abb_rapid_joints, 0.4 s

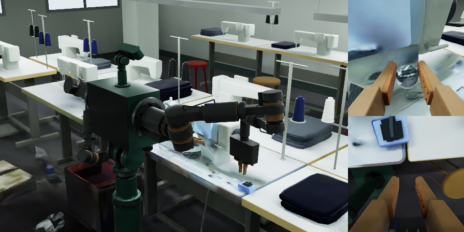R joints 16 35 -17 -125 -84 -82 -107, 329 -432 130, 1 0 -100, -9 -100 0, 17. L joints -67 -117 161 -102 71 45 -34, 414 -71 135, 86 -46 -21, -47 -88 0, 21. Camera -1000 -1555 982, 61 72 -33, 77 -64 0
T_ROB_R: MoveAbsJ [16.5,34.5,-17.2,-124.7,-84.5,-81.6,-107.4], vmax, fine, tool0;
T_ROB_R: g_MoveTo 17.3;
T_ROB_L: MoveAbsJ [-67.3,-117.0,160.9,-101.8,70.5,44.7,-33.6], vmax, fine, tool0;
T_ROB_L: g_MoveTo 21.4;

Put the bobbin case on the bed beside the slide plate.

T_ROB_R: g_MoveTo 16.9;
T_ROB_L: MoveAbsJ [-66.7,-110.2,151.8,-112.4,67.9,52.4,-35.0], vmax, fine, tool0;
T_ROB_L: g_MoveTo 16.7;
